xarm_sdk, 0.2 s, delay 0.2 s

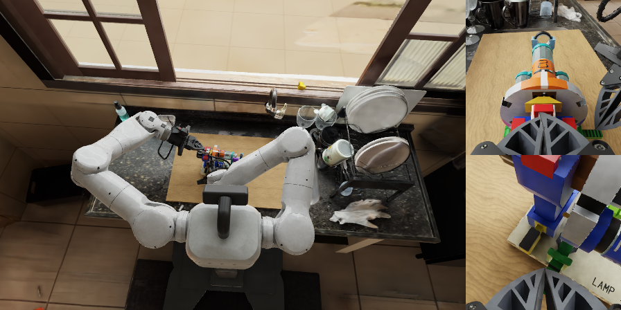R 305 87 83, 52 23 -82, 40 -92 -1, 0. L 397 133 174, -11 -86 -50, -99 12 1, 0. Camera -178 -25 1209, 47 2 -88, 6 -100 1
right.set_servo_cartesian([304.6, 87.0, 83.3, -179.4, -34.5, 23.2])
right.set_gripper_position(0)
left.set_servo_cartesian([397.0, 133.2, 173.7, 179.1, -59.9, -96.1])
left.set_gripper_position(0)

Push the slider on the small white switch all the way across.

right.set_servo_cartesian([304.6, 87.2, 83.5, -179.3, -34.5, 23.2])
left.set_servo_cartesian([395.7, 125.9, 176.3, 179.5, -59.9, -96.8])
